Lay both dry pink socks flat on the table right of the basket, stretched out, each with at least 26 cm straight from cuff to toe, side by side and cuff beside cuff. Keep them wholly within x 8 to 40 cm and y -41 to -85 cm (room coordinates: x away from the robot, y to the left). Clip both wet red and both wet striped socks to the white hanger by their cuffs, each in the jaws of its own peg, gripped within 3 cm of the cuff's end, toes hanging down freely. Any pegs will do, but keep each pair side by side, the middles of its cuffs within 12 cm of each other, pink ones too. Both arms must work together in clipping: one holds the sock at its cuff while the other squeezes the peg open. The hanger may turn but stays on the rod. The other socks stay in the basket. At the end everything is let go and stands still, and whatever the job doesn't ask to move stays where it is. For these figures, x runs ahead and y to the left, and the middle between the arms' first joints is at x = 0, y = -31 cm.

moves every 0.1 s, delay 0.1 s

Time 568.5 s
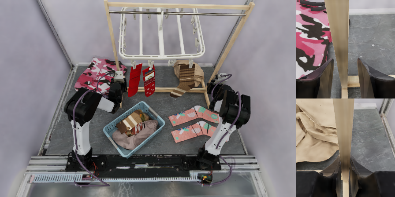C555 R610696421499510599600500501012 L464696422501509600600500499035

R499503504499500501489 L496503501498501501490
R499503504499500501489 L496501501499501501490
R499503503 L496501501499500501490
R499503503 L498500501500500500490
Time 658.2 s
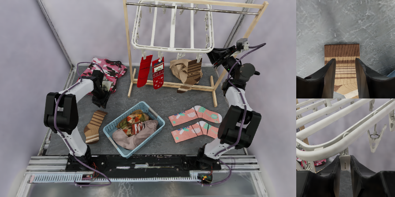C555 R578617407440464571576502565015 L438708378509597521594499466030

R495498494499513501500
R494498489499518500500
R493498482500521499500
R497500483500523498500
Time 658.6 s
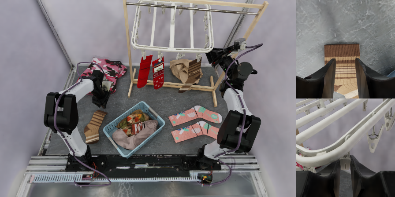C555 R576615405449464578583503555015 L438708378509597521594499466030

R500506488499525499500
R502512492497525499500
R503515494496526500500
R505515494496526500500
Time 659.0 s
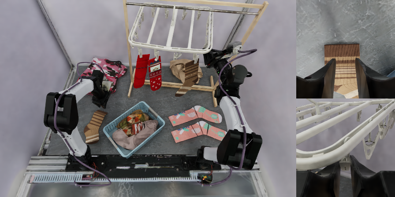C555 R572613401465464586593501538015 L438708378509597521594499466030

R506513493496527500500
R508512492497528500500
R508512491497528500500
R509513491497528500500
